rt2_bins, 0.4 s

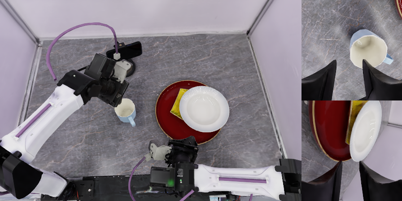R 150 -163 117, 80 -10 -60, 57 -22 79, 30. L 323 112 158, 36 -25 -90, -58 -82 0, 45. Camera 11 -26 848, 39 0 -92, -3 -100 -1

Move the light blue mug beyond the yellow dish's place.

0 124 109 116 116 115 131 162 128 128 129 128 128 129 118
